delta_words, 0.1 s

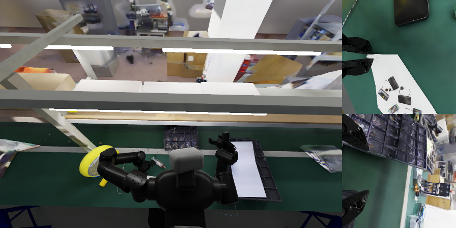R 417 1081 589, -21 59 78, 97 1 25, 92. L -254 1288 241, -23 94 -25, 72 -1 -69, 8. Camera 1307, 1 78 62, 100 -2 0

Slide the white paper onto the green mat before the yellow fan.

L left 28 up 1 away 6 tipaway 1 cw 2 close 8
